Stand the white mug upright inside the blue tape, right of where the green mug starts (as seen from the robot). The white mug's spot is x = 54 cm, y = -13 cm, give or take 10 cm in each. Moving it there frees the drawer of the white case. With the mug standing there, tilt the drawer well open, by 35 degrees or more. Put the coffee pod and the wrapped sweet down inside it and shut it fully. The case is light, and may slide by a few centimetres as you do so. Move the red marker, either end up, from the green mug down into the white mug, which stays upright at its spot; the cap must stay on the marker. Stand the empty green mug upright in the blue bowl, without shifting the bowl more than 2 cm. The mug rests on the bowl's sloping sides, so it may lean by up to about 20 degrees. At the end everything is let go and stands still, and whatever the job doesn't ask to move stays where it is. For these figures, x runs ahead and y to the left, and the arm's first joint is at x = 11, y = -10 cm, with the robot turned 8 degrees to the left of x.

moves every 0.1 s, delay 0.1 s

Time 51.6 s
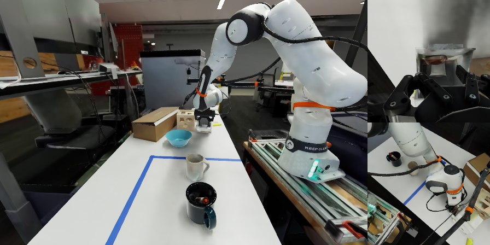C521 R538609507508594533403500523066e560470408

R499501502
R499498500
R499497499
R500497498
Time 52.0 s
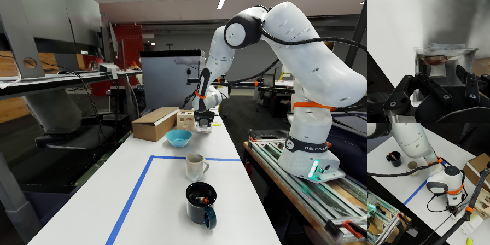C521 R537610508508594534403500523066e559471408

R500489495
R499481492
R499469487
R499460482
R501455475
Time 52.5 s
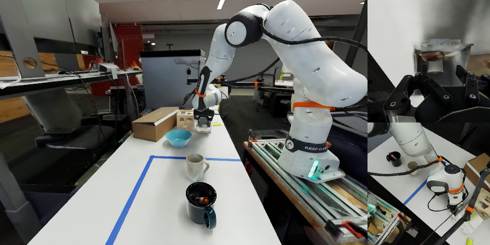C521 R535604509507593536403499522066e560469406

R503454470496500499500
R505467472496501499500
R508480476496502499500
R510492481497503499500
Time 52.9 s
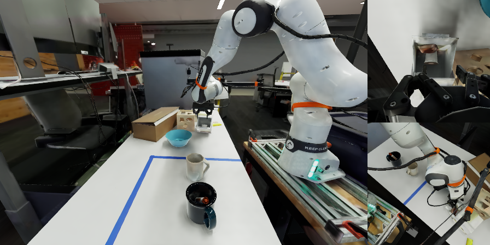C521 R533593505506593536402498520066e563463400

R511497485497503498500
R509499487498503498500
R507498488498503499500
R505497489498503499500
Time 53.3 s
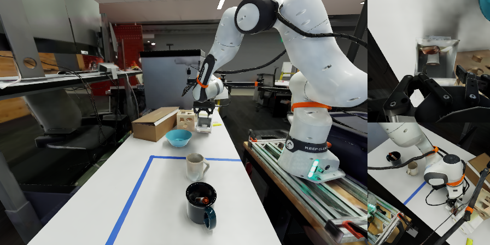C521 R535593504508594535402500521066e565461399

R503497492
R501497496
R500498499
hold
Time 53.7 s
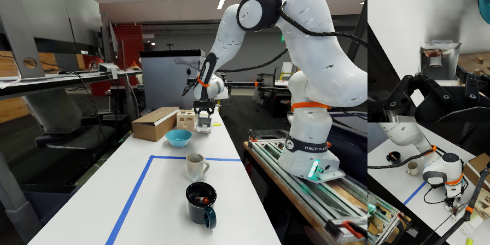C521 R536592501508594533403501523066e566460397

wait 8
R497504491
R494507480
R491510466501500500489
R489512458502500500489
